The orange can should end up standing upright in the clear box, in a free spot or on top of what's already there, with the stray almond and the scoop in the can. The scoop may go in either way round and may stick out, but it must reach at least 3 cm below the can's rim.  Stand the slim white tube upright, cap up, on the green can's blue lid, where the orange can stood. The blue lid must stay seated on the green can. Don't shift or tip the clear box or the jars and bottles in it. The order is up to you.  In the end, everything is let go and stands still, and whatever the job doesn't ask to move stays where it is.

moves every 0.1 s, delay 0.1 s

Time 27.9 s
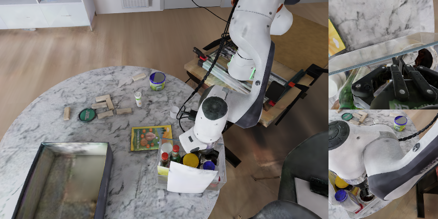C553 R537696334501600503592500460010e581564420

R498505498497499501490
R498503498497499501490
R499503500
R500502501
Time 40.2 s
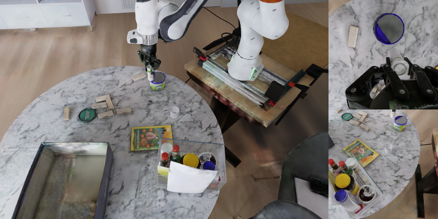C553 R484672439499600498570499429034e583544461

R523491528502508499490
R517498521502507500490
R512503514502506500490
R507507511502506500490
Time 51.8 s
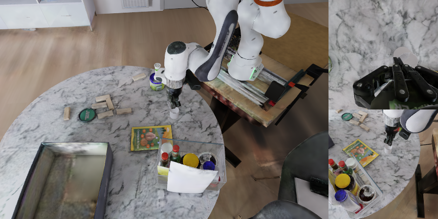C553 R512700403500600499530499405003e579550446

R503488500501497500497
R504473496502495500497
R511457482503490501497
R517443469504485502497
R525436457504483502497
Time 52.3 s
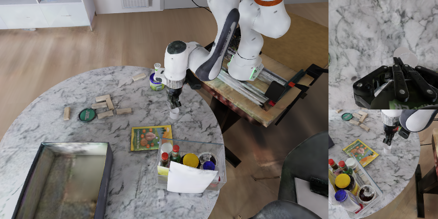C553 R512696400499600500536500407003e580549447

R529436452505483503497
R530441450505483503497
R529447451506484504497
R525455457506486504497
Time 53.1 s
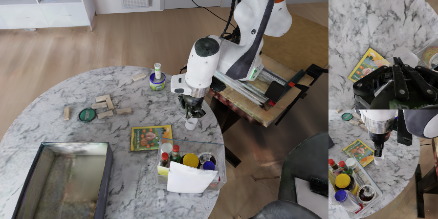C553 R526671368495600503566505425003e592544447

R510477477505493503497
R513475470505491504497
R510480477505493503497
R511482476505493503497
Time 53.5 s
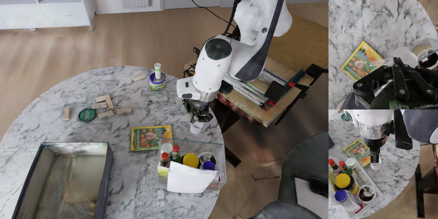C553 R530666359493600503572508431003e593545446

R510482473505492504497
R511481468505491504497
R508483476505493504497
R508486474505493504497
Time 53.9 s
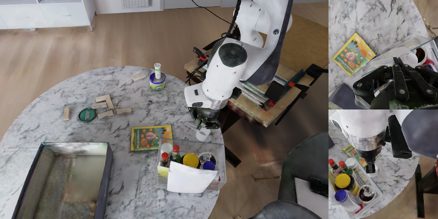C553 R535663349491600504578510438003e592546442

R507488475505492504497
R508490474505492504497
R507490476505493504497
R503491483505495503497
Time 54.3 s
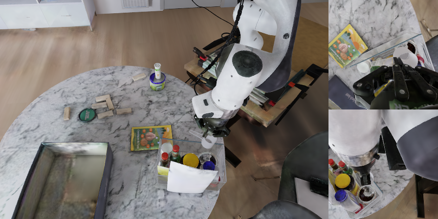C553 R539661340489599505583512445003e591548438

R500495488505495503497
R498498493504496504497
R498500495504496504497
R499500497504496504497
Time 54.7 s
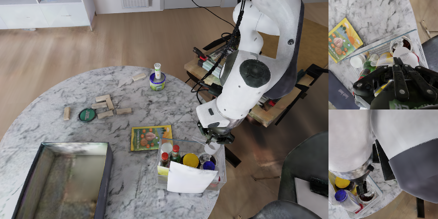C553 R540662335489599506585513449003e590550434

R499499497503497504497
R499498497503497504497
R498497497503497504497
R498496497502497504497
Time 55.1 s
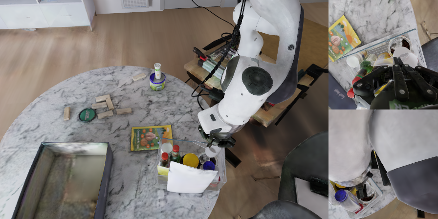C553 R541665333488599507586514452003e589552432

R497495498502498504497
R496493500502498503497
R496491501502499503497
R495491502502499504497
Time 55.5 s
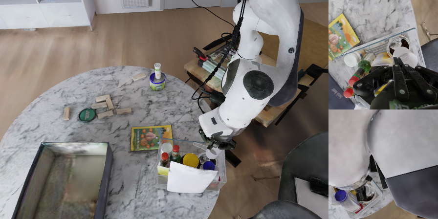C553 R542666332488599507587514453003e589553431

R496491503502499504497
R496491503502499504497
R497491503502500503497
R498493504
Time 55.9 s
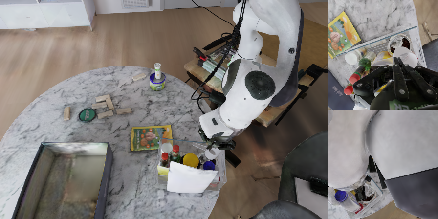C553 R541665332486599507588516455003e589553430

R499494504
R499496504
R500498504
R501499503
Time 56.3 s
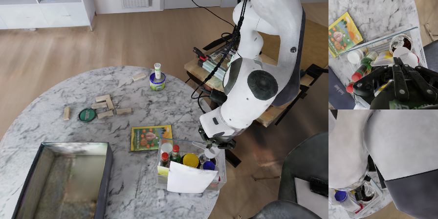C553 R541664332485598509588517455003e590553430

R501500502
R502500502
R501501502
R501501502
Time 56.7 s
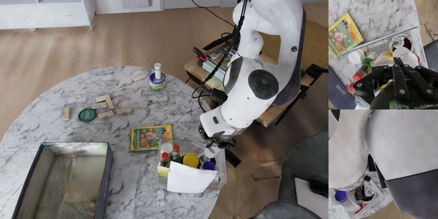C553 R541663332485598509587518454003e590552431

R501501502
R501501502
hold
hold
hold
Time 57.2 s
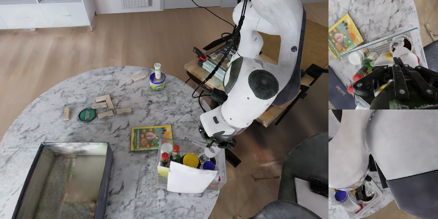C553 R541664333485598509587518454003e590552431

hold
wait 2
R499515499
R499530500
R499544499
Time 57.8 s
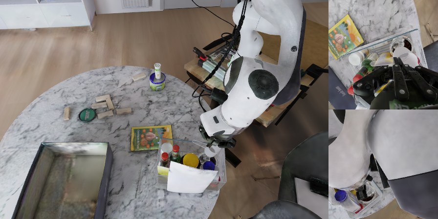C553 R541665334485598510587518454003e590552431

R499550496
R498542493
R498537492
R498531491
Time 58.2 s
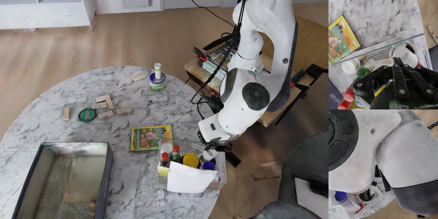C553 R541676335485598510587518454003e588555428

R498524491
R498522491
R498520492
R498519492
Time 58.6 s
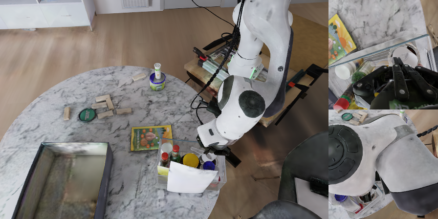C553 R541682335485598510587518454003e587557425

R498518492
R498515493
R498515493
R498515493
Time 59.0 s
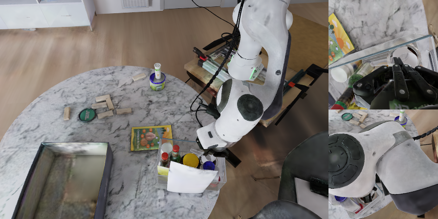C553 R541686335485598510587518454003e586558424

R498516493
R498515493
R498512493
R498509492
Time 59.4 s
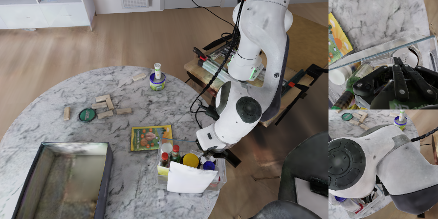C553 R541688335485598510587518454003e585559423

R498507492
R498507492
R498506493
R498505495
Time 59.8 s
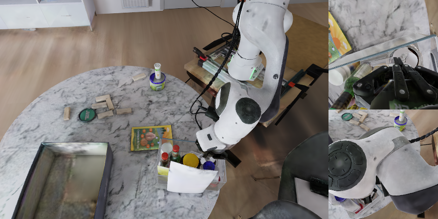C553 R541689334485598509587518454003e585560422

R498502496
R498500496
R498499497
R499499498
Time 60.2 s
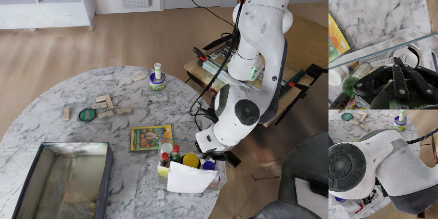C553 R541690333485598508587518454003e585561422

hold
hold
hold
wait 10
R500499501500500500515
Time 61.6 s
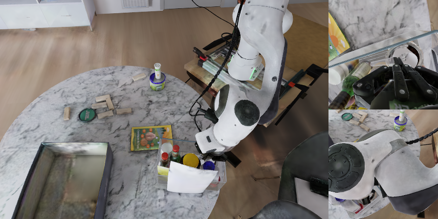C553 R541690333485598508587518454003e585561421

R500499501500500500515
R500499501500500500515
R500499501500500500510
hold
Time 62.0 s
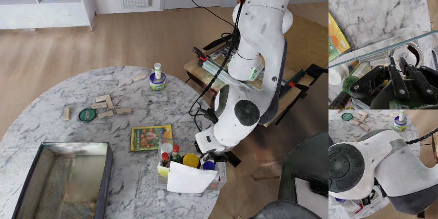C553 R541690333485598508587518454018e585561421

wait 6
R501484501
R501468501
R501449500
R502435500
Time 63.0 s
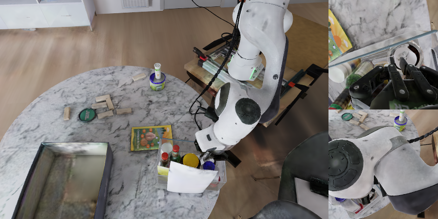C553 R540687333484598509587519453018e585559423

R505428499497499493500
R508428499494498487500
R507435500492498484540
R504442501492498484540
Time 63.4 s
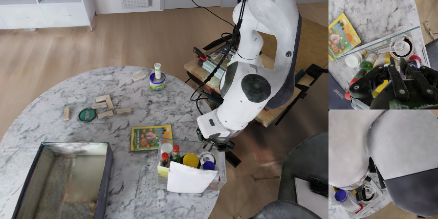C553 R540666332488599506587514452020e589553430

R503464501494497488540
R504483499496497492540
R505497497498497495540
R506503496498497496536
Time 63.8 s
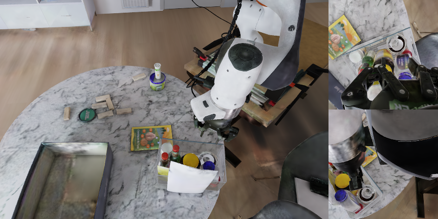C553 R540653334497600502587504451056e591549436

R505503495498498496526
R504503496498498496517
R501503497499499497507
R499503498
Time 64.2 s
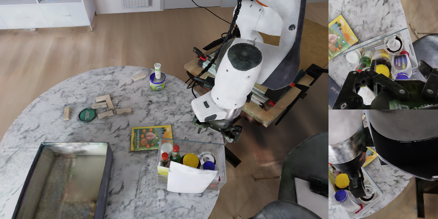C553 R541653333499600501588501453088e590549436

R499502498
R500501497
R500499496
R499499497
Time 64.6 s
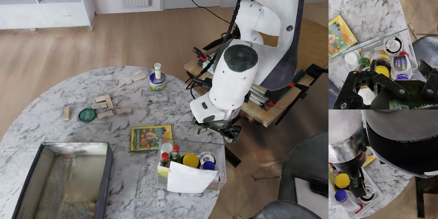C553 R541654333501600501588500453088e590549436

R499499498
hold
hold
hold
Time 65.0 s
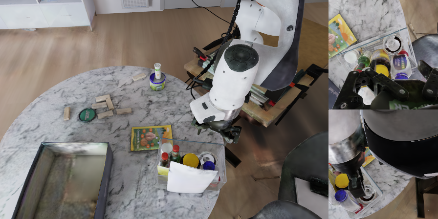C553 R541654333501600500588500453088e590550436

hold
hold
hold
hold
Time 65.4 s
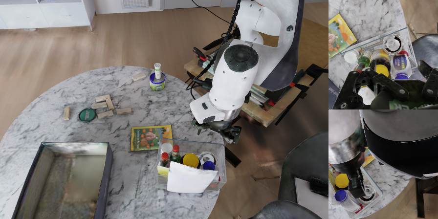C553 R541654333501600500588500453088e590550436

hold
hold
hold
hold
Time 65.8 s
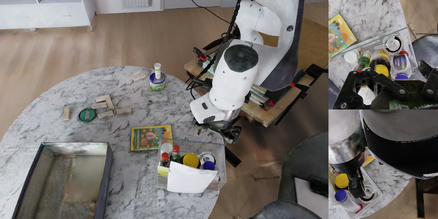C553 R541654333501600500588500453088e590550436

hold
hold
hold
hold
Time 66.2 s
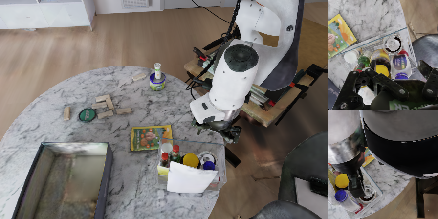C553 R541654333501600500588500453088e590550436

done
